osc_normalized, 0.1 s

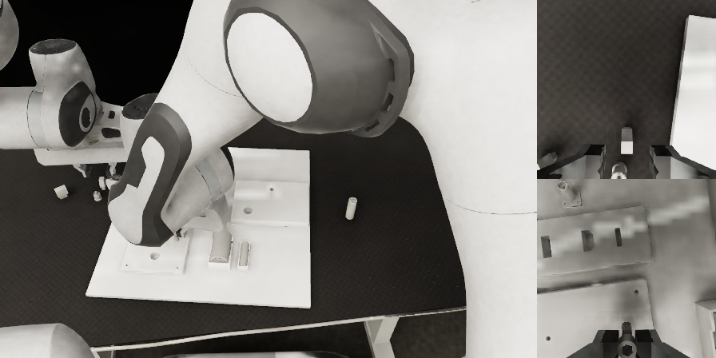R 408 131 43, 0 0 -100, -26 -97 0, 12. L 566 293 47, 0 0 -100, 0 -100 0, 32. Camera -122 3 726, 69 -5 -73, -7 -100 0

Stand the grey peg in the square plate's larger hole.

[0.000, 0.000, -0.003, 0.000, 0.000, 0.000, 1.00, -0.001, 0.001, -0.026, 0.000, 0.000, 0.000, 0.15]
